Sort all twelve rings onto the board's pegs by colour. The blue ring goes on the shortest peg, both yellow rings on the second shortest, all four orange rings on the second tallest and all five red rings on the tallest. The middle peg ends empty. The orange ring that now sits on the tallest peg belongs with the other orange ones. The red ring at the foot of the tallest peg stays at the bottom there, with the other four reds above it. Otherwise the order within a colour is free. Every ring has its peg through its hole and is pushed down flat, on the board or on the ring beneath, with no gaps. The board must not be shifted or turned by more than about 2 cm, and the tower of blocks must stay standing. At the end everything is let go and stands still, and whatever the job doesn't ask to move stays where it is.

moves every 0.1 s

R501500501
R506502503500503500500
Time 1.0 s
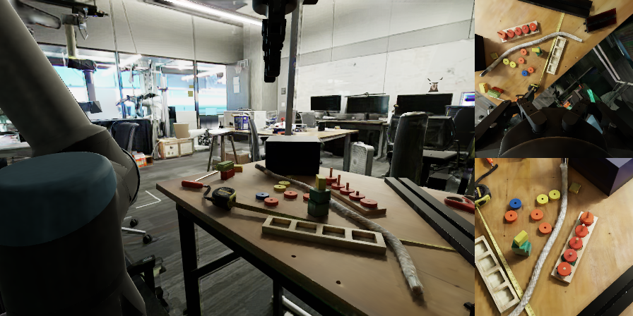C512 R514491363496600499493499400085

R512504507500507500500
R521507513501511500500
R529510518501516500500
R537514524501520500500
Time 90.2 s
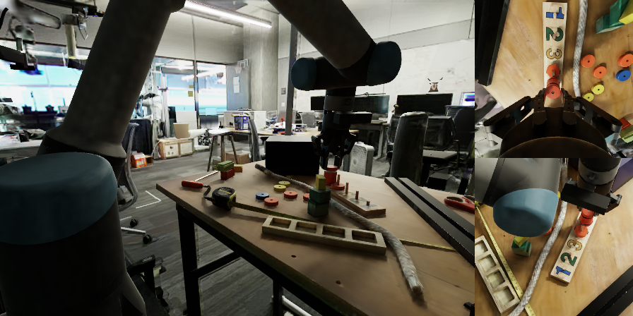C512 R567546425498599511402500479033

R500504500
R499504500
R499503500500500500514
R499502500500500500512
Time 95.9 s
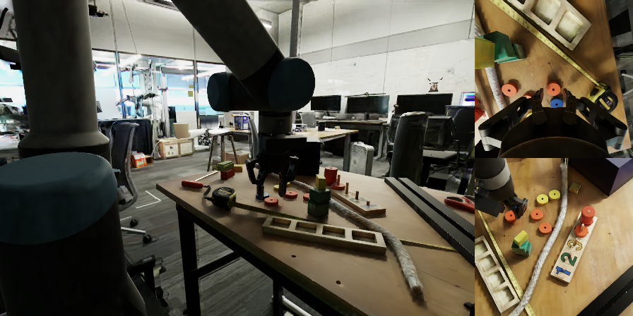C512 R520558397499600509402501479045

R500510500
R500509500
R500508500
R500506500
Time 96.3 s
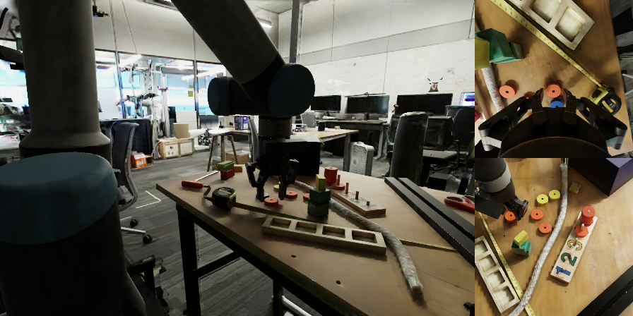C512 R520560397499600509402501479045

R500505500
R500504499
R500503499
R499502499
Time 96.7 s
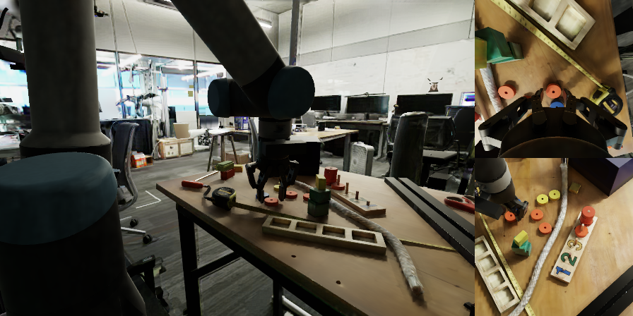C512 R520561397499600509402500479045

R500502500
hold
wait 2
R500500500500500500460
R500499500500500500460
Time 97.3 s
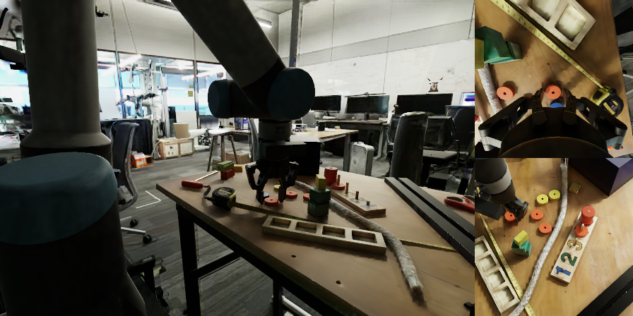C512 R520561397498600509402500479045

R500499500500500500460
hold
R500499500500500500466
R500498500500500500467
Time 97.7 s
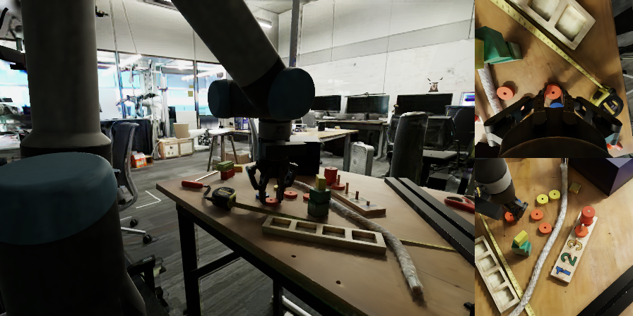C512 R520561397498600509402500479033

R500498500500500500467
R500498500500500500467
hold
hold
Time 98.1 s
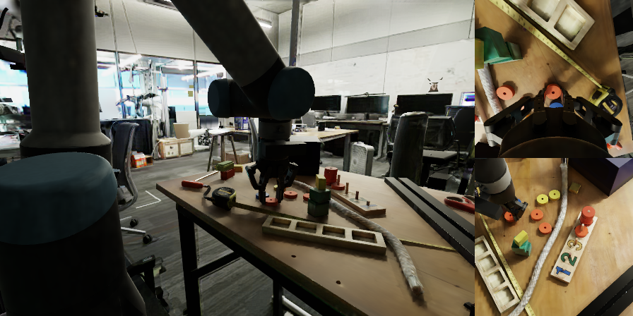C512 R519561397498600509402500479033

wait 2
R501497500
R501495500
R500490500
R500485500
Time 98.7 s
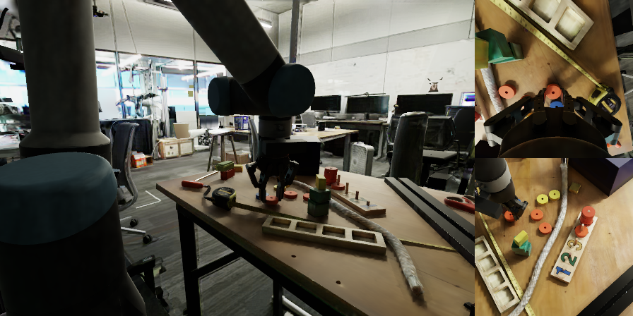C512 R520559397498600509402500479033

R500481500
R500479500
R500484500
R500489500
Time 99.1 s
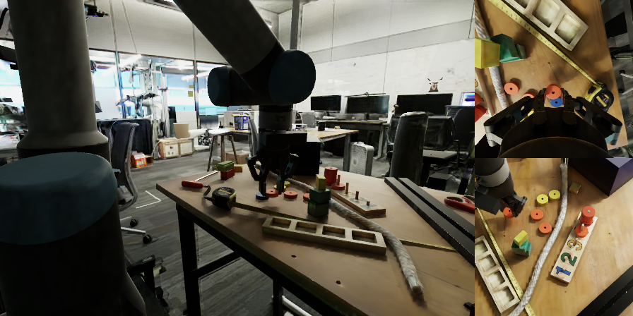C512 R520555397498600509402500479033

R500494500
R500497500
hold
hold
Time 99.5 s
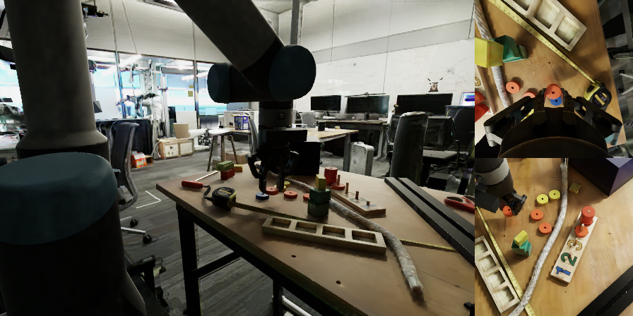C512 R520554397498600509402500479033

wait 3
R505499502
R521494509
R543487519
R568480529
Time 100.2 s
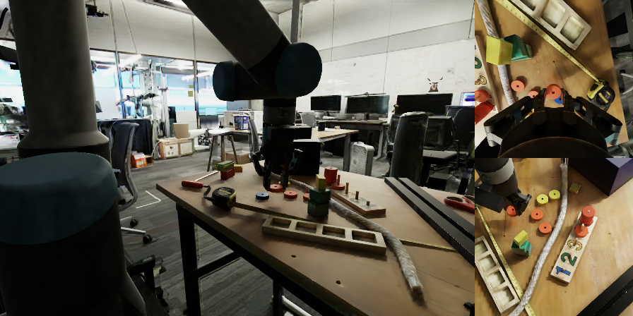C512 R524552399498600509402500479033

R589475537
R604473541
R609473542
R606477539
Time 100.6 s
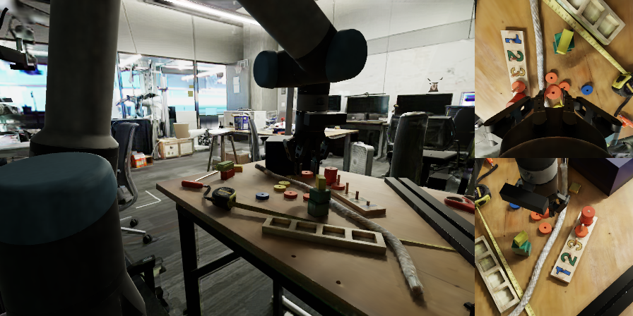C512 R548545408499600509402500479033

R593482533
R572488524
R547493516
R527497509
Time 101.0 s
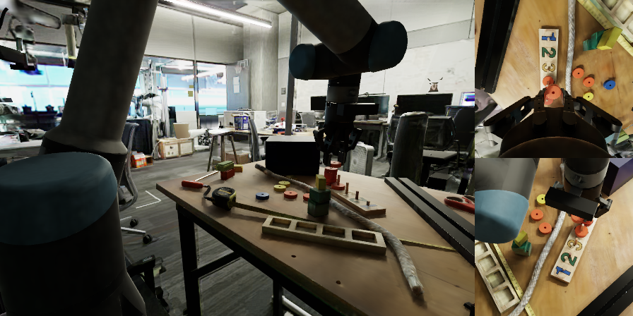C512 R566541415499600509402501479033

R514500505
R506501502
R503502501
R501502500
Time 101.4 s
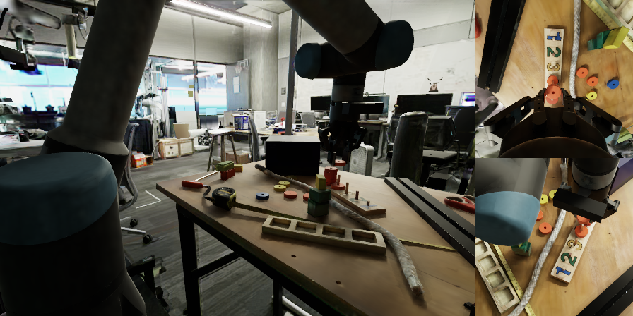C512 R569541416498600509402500479033

R500502500
hold
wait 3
R499502498
R499505497
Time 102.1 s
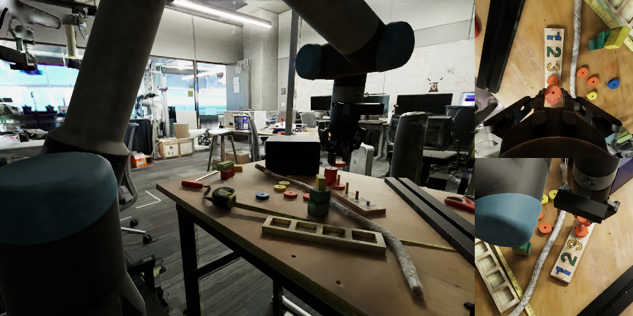C512 R569541416498600509402500479033

R500507497
R500508498
R500509499
R500509499
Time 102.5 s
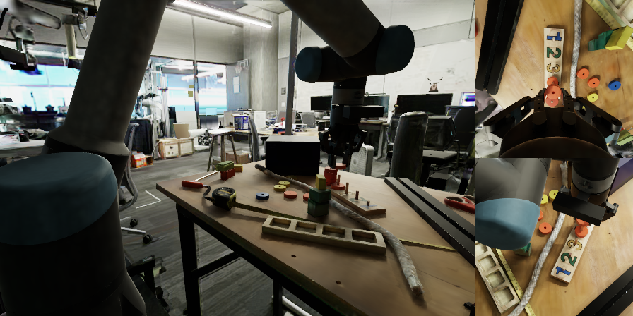C512 R569543415498600509402500479033

R500509500
R500508500
R500508500
R499507500
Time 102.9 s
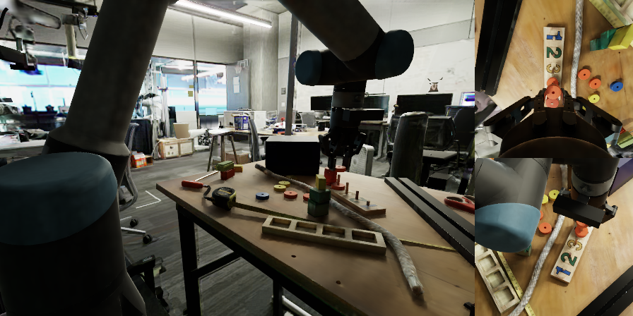C512 R569545415498600509402500479033

R499506500
R499505500
R499505500
R500505500
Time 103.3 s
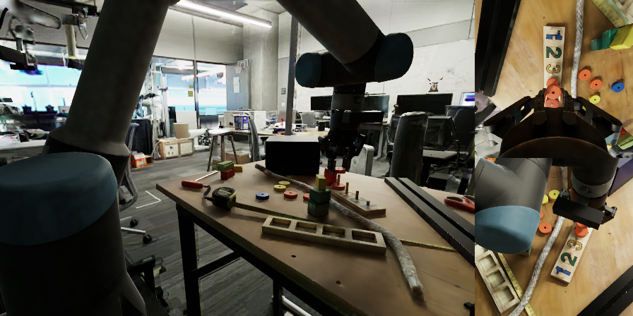C512 R569546415498600509402500479033

R500505500
R500505500
R500505500
R499504500
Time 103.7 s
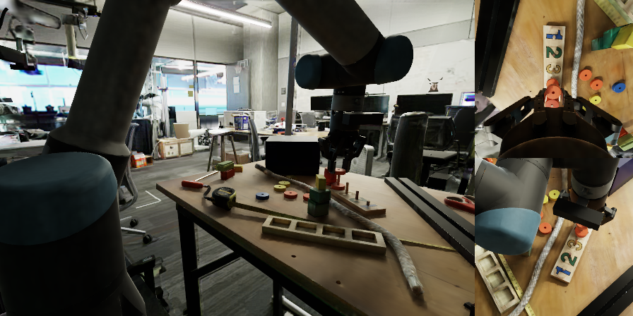C512 R569547415498600509402500479033

R499504500
R499504499
R500503500
R500503500
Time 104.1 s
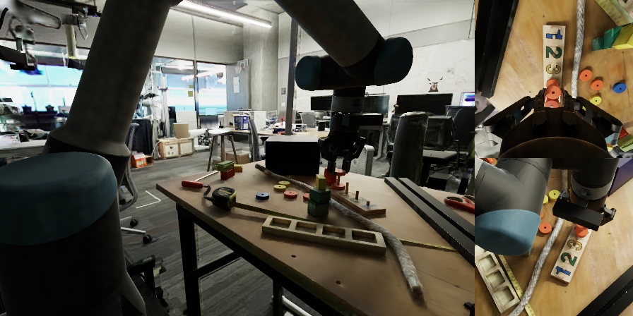C512 R569547415498600509402500479033

R500503500
R500503500
R500503500
R500503500
R500503500
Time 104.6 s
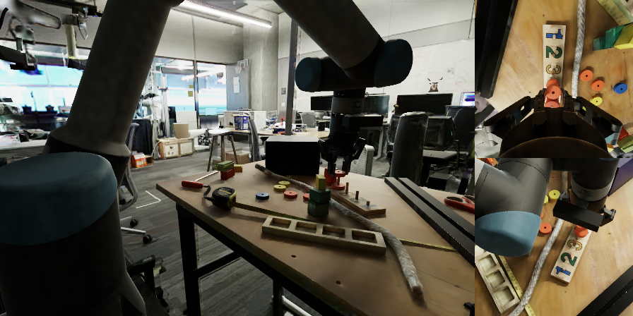C512 R569548415498600509402500479033

R501502500
R501502500
hold
hold
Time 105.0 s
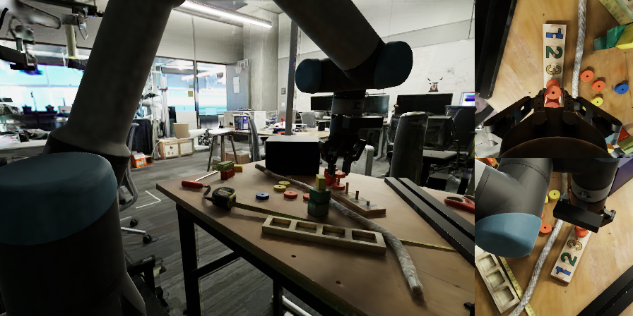C512 R569549415498600509402500479033

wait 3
R500506500
R500512500
R500515500
R499516500
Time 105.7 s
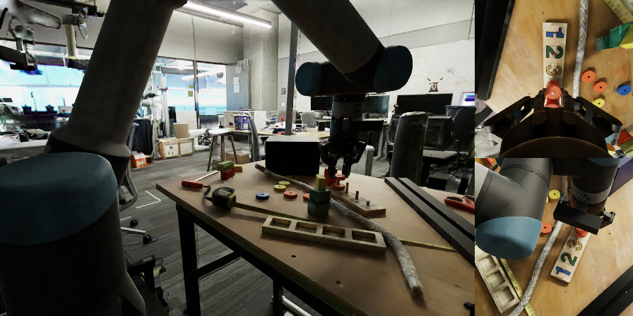C512 R569551415498600509402500479033

R499514500
R499512500
R499509500
R500507500
